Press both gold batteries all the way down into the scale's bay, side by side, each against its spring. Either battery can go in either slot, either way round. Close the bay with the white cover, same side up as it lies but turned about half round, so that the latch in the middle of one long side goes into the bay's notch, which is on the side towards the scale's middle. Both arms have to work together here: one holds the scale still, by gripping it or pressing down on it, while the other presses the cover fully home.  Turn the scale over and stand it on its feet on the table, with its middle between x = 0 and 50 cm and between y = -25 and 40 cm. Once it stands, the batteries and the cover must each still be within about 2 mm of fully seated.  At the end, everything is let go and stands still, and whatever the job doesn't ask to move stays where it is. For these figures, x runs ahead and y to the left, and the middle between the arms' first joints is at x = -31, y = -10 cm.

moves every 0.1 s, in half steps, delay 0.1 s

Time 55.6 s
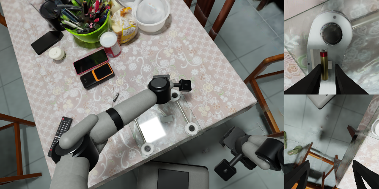C571 R560674256500600499430501571066e603562208 L504700312505600501502501400020e453612250

L475476510500498498500
L471480511497496494500
L461486516
L463488516502496498500
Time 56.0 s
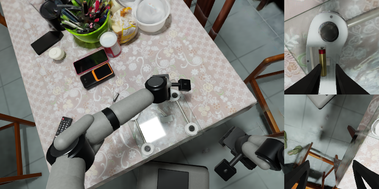C571 R560674256500600499430501571066e603562208 L503698312508600500502499400021e451611249

L473490513
L475488516502498498500
L479492514502498500485
L481496514502498500485
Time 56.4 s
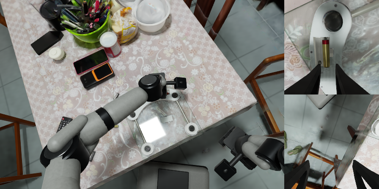C571 R560674256500600499430501571066e603562208 L500697313511599500502499400017e448610249

L487500511502498502493
L489502511502498502505
L489500511502496502505
L487498511
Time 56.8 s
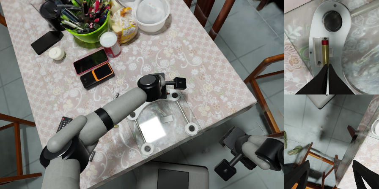C571 R560674256500600499430501571066e603562208 L500698312512599499502499400002e448610248

L483496514
L483494516
L483494516
L487494513
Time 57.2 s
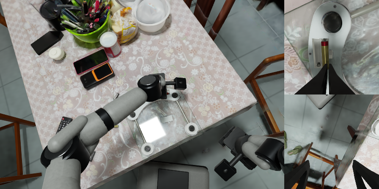C571 R560674256500600499430501571066e603562208 L500698312512599499502499400002e448611248

L491498507
L494498505
L498498504
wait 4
L500504498
L500506496
L505508493
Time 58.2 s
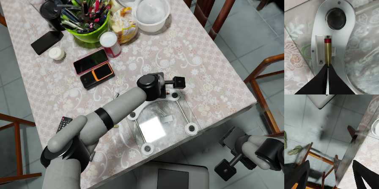C571 R560674256500600499430501571066e603562208 L499698313511599500503500400002e448611248

L511508491
L513510489
L513508491
L513508493
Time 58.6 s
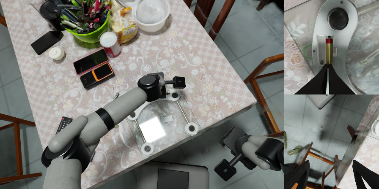C571 R560674256500600499430501571066e603562208 L499698314511599501504501400002e448611248

L515510493
L517510490
L511510493
L509512493
